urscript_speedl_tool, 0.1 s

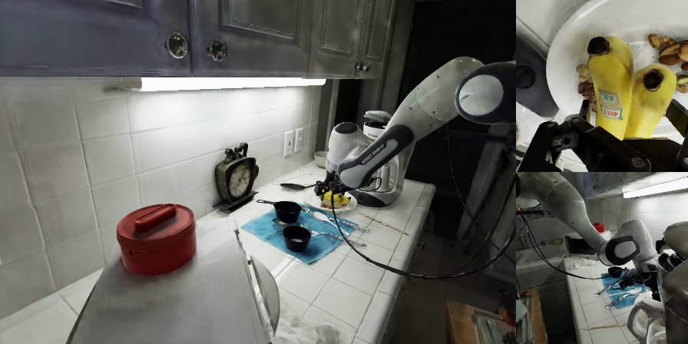R 308 463 1000, 9 89 44, -96 19 -19, 83. Camera 488, 1 34 94, 100 -3 0

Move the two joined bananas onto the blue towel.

speedl(in_tool([0.000, 0.000, 0.000, 0.00, 0.00, 0.00]), a=5)
rq_move(0)
